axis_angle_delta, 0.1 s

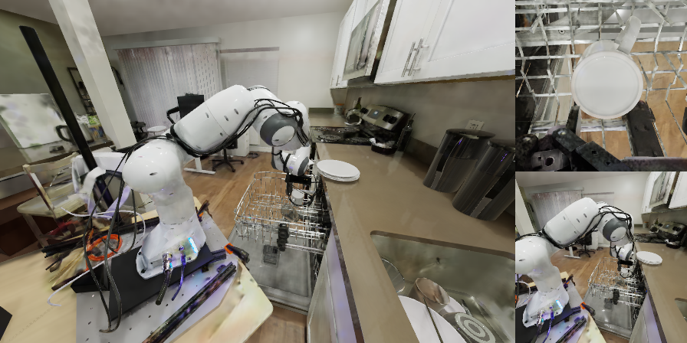R 702 72 -160, 24 21 -95, -61 79 2, 84. Camera -41 -497 405, 54 72 -45, 80 -60 0

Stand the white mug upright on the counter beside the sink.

position: 3.2 0.8 -2.5; rotation: -0.14 0.99 0.07 1.1
